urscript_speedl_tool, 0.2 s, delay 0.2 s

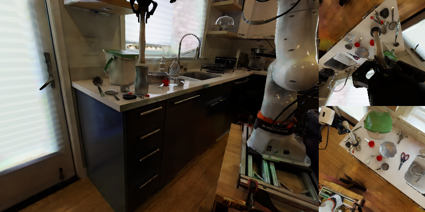R -95 -128 925, -9 90 43, -98 0 -20, 32. Camera 270, 2 35 94, 100 -6 0

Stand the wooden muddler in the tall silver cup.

speedl(in_tool([0.056, 0.000, 0.120, 0.00, 0.00, 0.00]), a=5)
rq_move(255)
